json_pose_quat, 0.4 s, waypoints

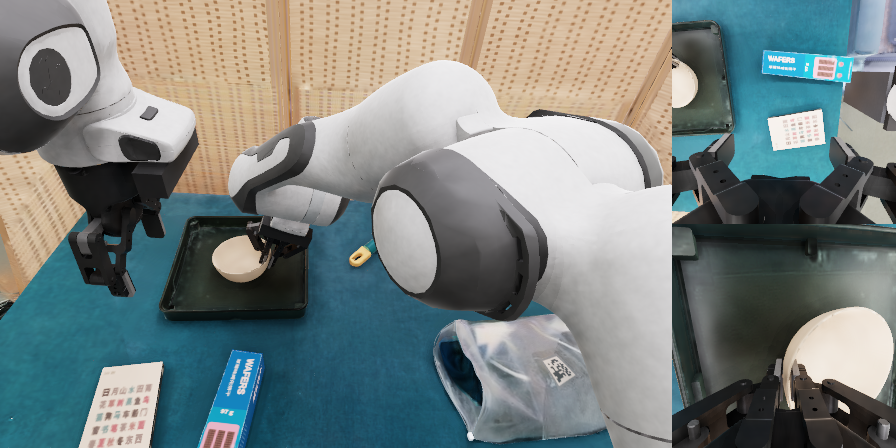R 616 177 45, -2 34 -94, -6 94 34, 6. L 335 252 319, 2 1 -100, -100 -1 -2, 85. Camera 8 16 670, 76 3 -65, 6 -100 3
{"right": {"position": [0.616, 0.177, 0.045], "rotation": [0.005, 0.031, -0.984, -0.175], "gripper": 0.006}, "left": {"position": [0.335, 0.252, 0.319], "rotation": [0.011, -0.712, 0.702, -0.005], "gripper": 0.085}}

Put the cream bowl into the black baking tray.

{"right": {"position": [0.617, 0.177, 0.043], "rotation": [0.005, 0.031, -0.984, -0.176], "gripper": 0.036}}
